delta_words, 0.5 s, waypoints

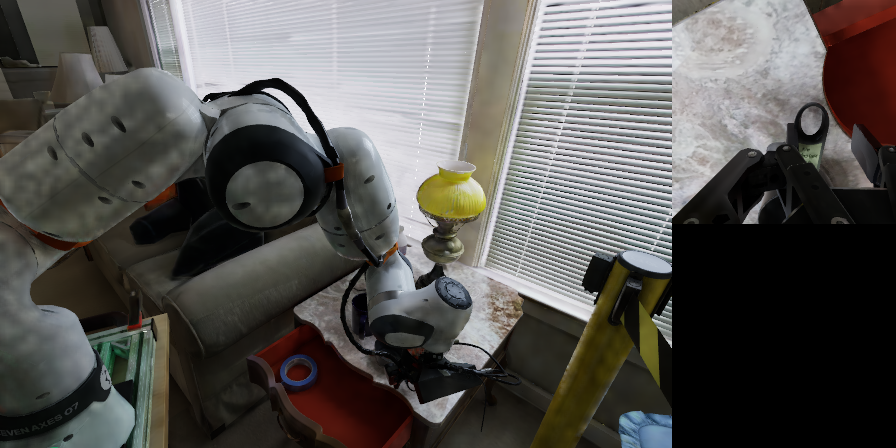R 168 690 534, -10 97 24, -95 -2 -32, 45. Camera 728, 0 45 89, 100 0 0

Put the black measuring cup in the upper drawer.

R right 10 down 11 away 4 cw 1 tipright 1 close 1
